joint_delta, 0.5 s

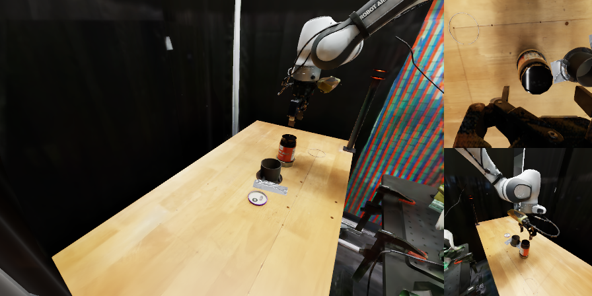R joints -10 10 5 -123 -2 135 -5, 564 -57 197, 1 -3 -100, -1 100 -3, 88. Camera 350 662 470, 56 -66 -49, -77 -64 0

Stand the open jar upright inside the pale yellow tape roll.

R490500507497524492482500
